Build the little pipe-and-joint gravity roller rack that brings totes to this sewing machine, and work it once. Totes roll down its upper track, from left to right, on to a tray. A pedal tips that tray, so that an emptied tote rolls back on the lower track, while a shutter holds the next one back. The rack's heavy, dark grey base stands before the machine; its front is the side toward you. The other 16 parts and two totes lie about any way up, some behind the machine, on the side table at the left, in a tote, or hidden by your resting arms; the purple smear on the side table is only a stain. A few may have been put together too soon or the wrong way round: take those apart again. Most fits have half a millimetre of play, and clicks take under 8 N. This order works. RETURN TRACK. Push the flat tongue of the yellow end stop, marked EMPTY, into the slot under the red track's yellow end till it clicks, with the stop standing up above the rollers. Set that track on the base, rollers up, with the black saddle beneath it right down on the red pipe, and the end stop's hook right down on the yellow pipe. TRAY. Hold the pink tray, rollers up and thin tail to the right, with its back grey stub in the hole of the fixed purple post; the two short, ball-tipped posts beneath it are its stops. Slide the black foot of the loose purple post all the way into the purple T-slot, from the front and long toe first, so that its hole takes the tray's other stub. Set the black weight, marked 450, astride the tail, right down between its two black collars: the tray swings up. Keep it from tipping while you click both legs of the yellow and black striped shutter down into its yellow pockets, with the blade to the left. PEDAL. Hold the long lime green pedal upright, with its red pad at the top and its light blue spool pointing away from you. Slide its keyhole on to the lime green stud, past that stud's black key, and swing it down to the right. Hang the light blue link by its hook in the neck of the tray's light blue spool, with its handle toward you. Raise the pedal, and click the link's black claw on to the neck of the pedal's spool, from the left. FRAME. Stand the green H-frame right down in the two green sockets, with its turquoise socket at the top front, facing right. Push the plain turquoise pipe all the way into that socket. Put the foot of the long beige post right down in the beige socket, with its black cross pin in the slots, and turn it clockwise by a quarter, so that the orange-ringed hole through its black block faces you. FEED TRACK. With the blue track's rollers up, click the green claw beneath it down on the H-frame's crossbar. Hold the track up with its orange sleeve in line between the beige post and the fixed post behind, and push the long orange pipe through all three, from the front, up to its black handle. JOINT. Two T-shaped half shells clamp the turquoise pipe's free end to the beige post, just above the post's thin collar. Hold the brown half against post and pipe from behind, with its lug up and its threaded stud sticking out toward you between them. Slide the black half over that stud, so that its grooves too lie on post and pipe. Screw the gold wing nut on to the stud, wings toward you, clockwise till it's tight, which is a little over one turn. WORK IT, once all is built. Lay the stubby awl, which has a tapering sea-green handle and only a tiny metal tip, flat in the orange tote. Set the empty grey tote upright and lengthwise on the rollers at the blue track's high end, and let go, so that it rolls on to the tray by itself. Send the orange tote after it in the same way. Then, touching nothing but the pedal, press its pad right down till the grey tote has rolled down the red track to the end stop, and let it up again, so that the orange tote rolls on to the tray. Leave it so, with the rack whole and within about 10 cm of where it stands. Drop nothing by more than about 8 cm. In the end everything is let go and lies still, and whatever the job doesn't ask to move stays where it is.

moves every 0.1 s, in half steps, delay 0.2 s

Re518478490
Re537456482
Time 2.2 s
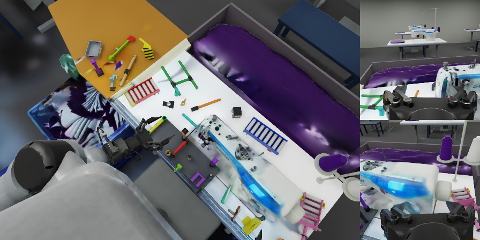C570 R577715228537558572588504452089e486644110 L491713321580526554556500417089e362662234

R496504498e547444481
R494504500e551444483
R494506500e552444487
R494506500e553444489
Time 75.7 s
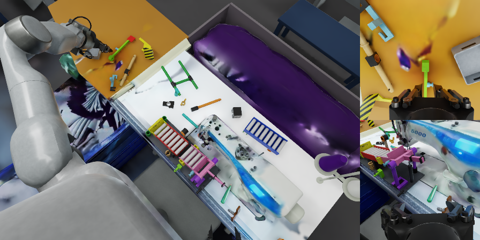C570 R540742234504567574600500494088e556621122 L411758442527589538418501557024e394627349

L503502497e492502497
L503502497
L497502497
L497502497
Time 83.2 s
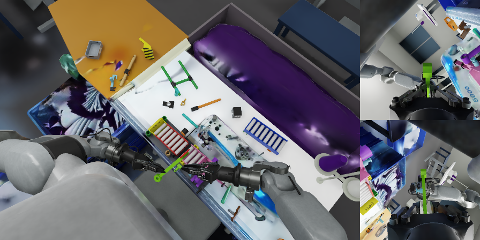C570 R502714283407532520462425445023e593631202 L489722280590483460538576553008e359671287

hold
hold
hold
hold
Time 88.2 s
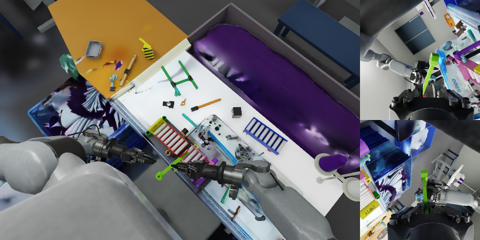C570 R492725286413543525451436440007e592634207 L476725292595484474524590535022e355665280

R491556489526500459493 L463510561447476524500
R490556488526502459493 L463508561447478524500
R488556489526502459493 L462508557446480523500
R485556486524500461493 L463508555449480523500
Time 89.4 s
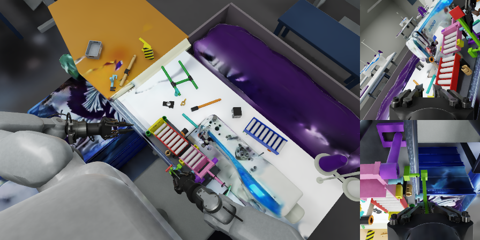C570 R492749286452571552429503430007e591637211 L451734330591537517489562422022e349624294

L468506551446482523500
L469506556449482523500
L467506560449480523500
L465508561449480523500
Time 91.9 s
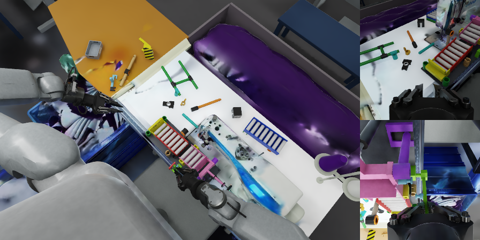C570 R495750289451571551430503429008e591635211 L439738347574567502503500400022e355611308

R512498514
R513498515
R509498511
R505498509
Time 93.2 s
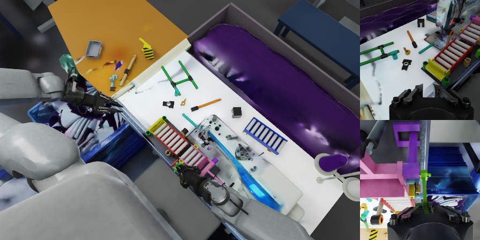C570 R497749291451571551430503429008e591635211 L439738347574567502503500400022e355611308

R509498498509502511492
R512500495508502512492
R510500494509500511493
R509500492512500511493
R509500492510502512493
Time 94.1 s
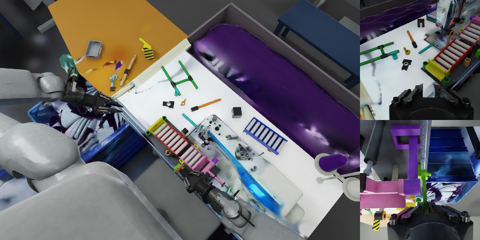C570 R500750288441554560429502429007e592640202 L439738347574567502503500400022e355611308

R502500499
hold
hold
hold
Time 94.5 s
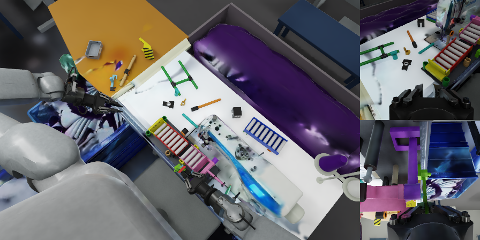C570 R500750288441552561429502430007e592641200 L439738347574567502503500400022e355610308

L507482481514522501527
L513464463530544501527
L526454462537548497517
L531458466540546495500
L536460469542544490500
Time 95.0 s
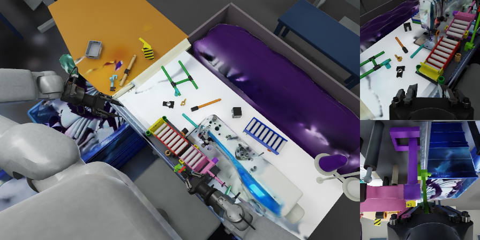C570 R500750288441552562429502430007e592641200 L441732341573568495473522406048e353608304

L539462472541544489500e494492481
L539466472541542486500e494498484
L539470472544540486500
L539476469544538486500
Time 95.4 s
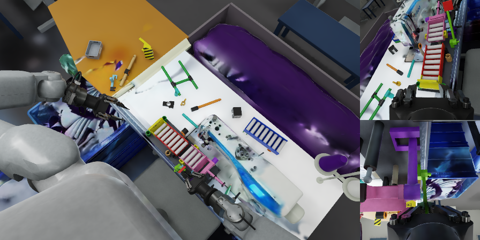C570 R500750288441552562429502430007e592641200 L448726336576565492451548428048e352608299

L542476466543538482500
L540480466544536481500
L540484466544536481500e500504503
L541486465544536481500e506496516
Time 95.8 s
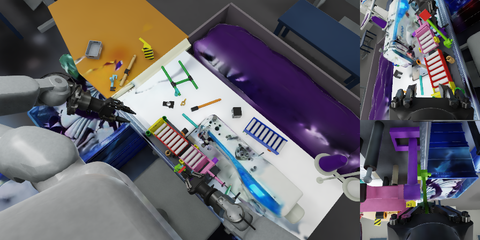C570 R500750288441552562429502430007e592641200 L456721330581558490442576470048e350611296

L537490460545536482500
L536488459544534481500
L539486459543536479500
L537488460544538481500e510506531
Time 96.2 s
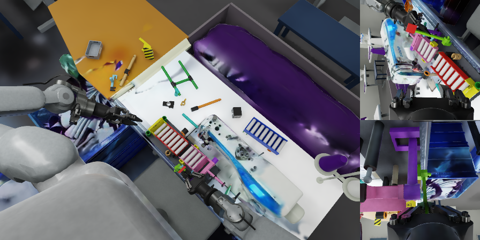C570 R500750288441552562429502430007e592641200 L463719325584552487449585509048e350612298

L536490459543538482500e514502538
L532490454541538483500
L533490456543540482500
L532490454543542482500
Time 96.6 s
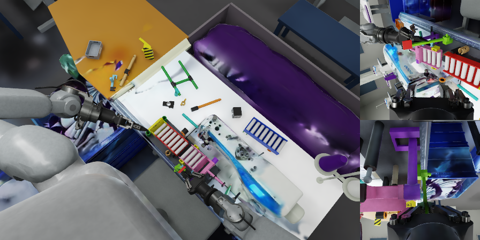C570 R500750288441552562429502430007e592641200 L471717317586546479468581550048e352615303

L532490454541542483500
L532492451541542486500e519506541
L532494451541544486500e522506544
L534496450539546487500
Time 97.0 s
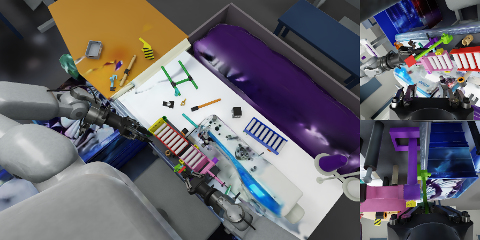C570 R500750288441552562429502430007e592641200 L478715306582546465501559581048e355618311

L533500453538546489500
L538500455538548489500
L540502455539548490500
L546506458539548490500
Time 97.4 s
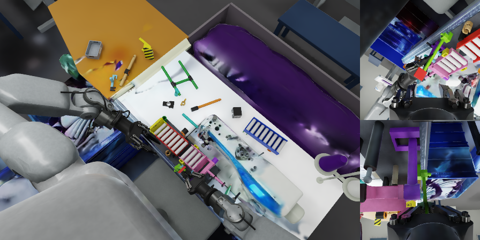C570 R500750288441552562429502430007e592641200 L484717297570553453535532588048e362622321

L547508460538548492500
L555512469539548493500
L562514474540548495500
L539506485523528496500
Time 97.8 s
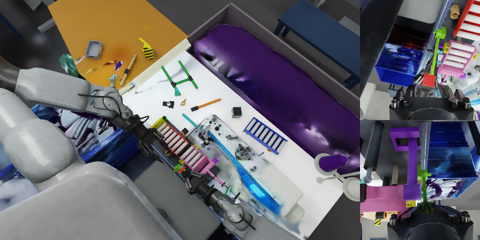C570 R500750288441552562429502430007e592641200 L492720290557563448562509578048e370627331

L513496494505508496500
hold
hold
hold
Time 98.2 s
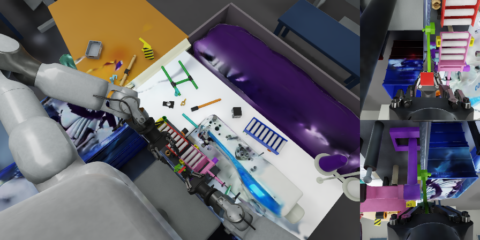C570 R500750288441552562429502430007e592641200 L498720288552567448571500570048e378631339

hold
L506510492
L515520487501498502500
L517526480
L517526477
L516524481
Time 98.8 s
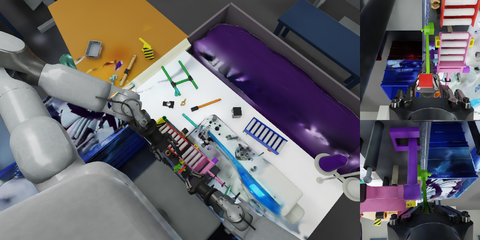C570 R500750288441552562429502430007e592641200 L500724286552568449570499571048e381632341

L514522483
L511518485
L508516488
L505510493
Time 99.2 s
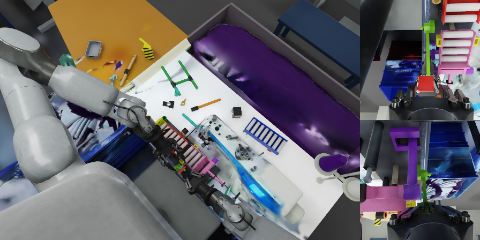C570 R500750288441552562429502430007e592641200 L504728283552568448570500571048e387635345

L502506496
L502504499
hold
hold
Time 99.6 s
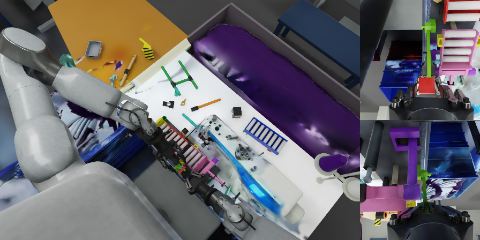C570 R500750288441552562429502430007e592641200 L504729282552568448570500571048e389636346

hold
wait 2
L499500498500500500460
L499500498500500500460
L500500500500500500464
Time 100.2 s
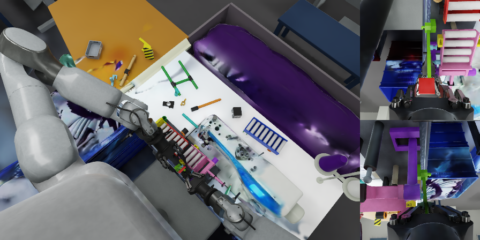C570 R500750288441552562429502430007e592641200 L504729282552568448571500571037e389636346

L501500502500500500467
L501500502500500500467
L501500502500500500467
hold
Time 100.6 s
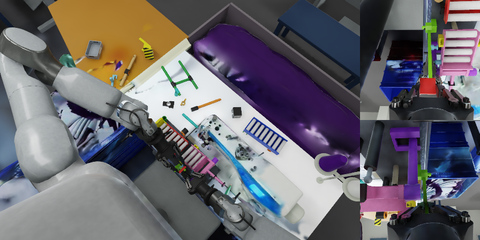C570 R501750288441552562429502430007e592641200 L504729282552568448571500571033e389636346

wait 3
R499500498500498500516
R499500498500498500516
R499502498500500500513
R498508494
R498506494
R500504497
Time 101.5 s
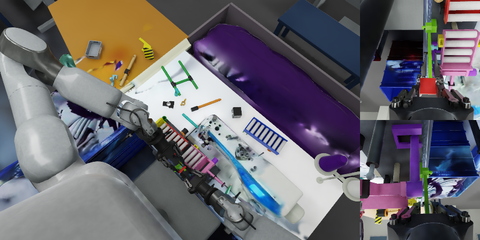C570 R500749289441551562429502430022e592641200 L504729282552568448571500571033e389636346

hold
R505498493
R511492491
R523480480
R532472473
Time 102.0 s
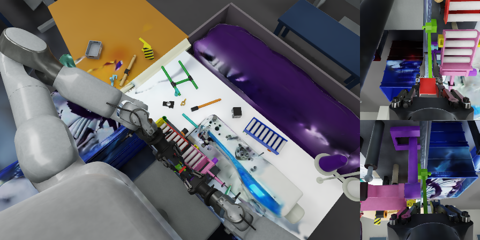C570 R501749287440552561429502430022e592640198 L504730282552568448571500571033e389636346

R526482481
R513492497
R503496500
hold
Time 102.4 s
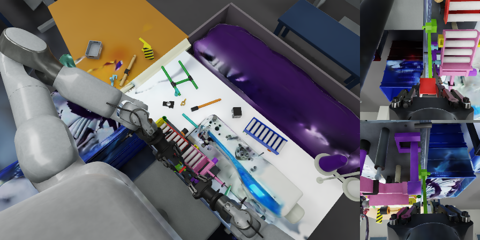C570 R505745284441552562429502430022e593636194 L504730282552568448571500571033e390636346

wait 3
L512504487505500503505
L523510475508500506500
L529514470508500506500
L529516470507500508500
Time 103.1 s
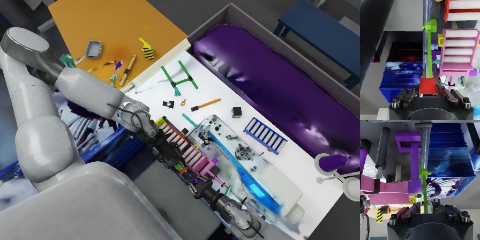C570 R505745284441552562429502430022e593636194 L507731279550571451570499571034e395638348

L528518468508502509500
L526522469508502509500
L526524469507500508500
R497496503 L525526471507500508500
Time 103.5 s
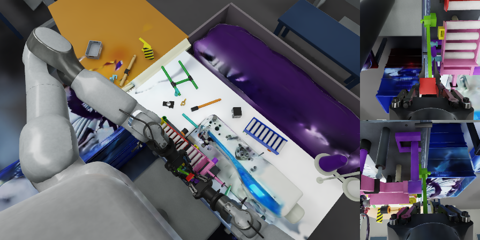C570 R506746283441552561429502430022e593636193 L513734274546577455571499571034e406643352

R491488508 L524530469508500509500
R482478513505498503500 L524534469508500509500
R478472514507498505500 L522538471507502508500
R481480508505498503500 L500500500500500500500
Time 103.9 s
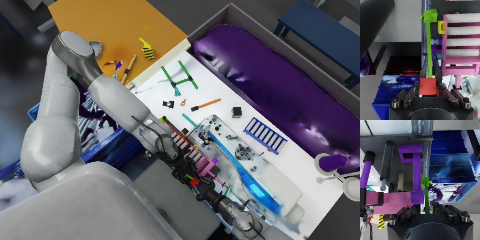C570 R508748282443554561428502431023e593636193 L516737271543581459570499571034e416647354

R470470518507498508500 L500500500500500500500
R478480508504498505500 L502506493
R478480508504496505500 L499502496
R479478510504496505500 L499498498
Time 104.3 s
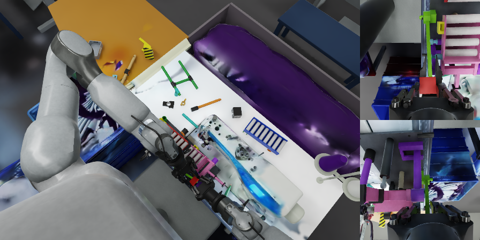C570 R508748282443554562428502431023e593636193 L516737271542582460570499571034e416647354

R479478510504496505500 L496498498
R479478510505496503500 L494498500
R481480508505498503500 L494498500
R481480508504498505500 L496498498
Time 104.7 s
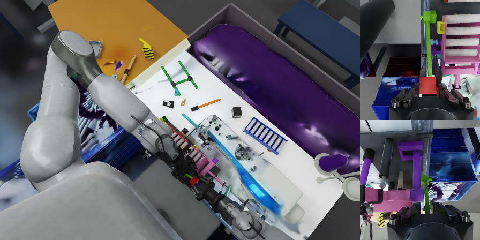C570 R508748282443554561428502431022e593636193 L516737271542582461570499571034e416647354

R482482507 L496498498
R482482507 L493498498
R484484506 L495498497
R487486506 L497500497
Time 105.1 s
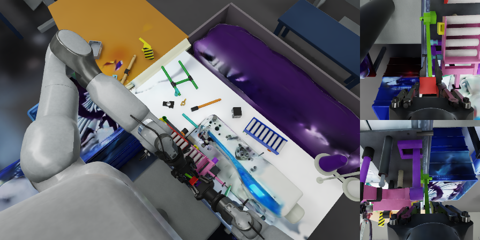C570 R507747283442553562428502431022e593636193 L515736271542582461570498571034e415646354

R488488505 L497500497
R488488505 L497500497
R488488505 L494496500495500497500
R490488503 L490492503492500494500
R491490502 L490492506491500492500
R496494501 L488492508491500492500
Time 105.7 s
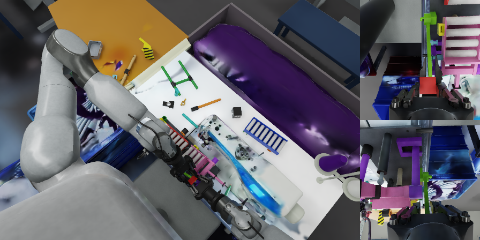C570 R506746283441552562428502430022e593636193 L514735272544580459570499571034e412645353

R506498495 L489492509491500492500
R517500486499502498500 L489492509491500492500
R527504479 L494496505495500494500
R532508476496502495500
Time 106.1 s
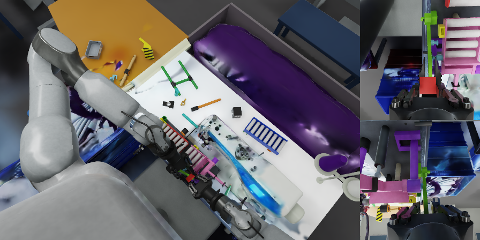C570 R505743283440550562429502430023e593635192 L512733274548574453571499571034e405643352

R544500462495502494500
R556488455495504494500
R565482453496506495500
R566480451497506497500
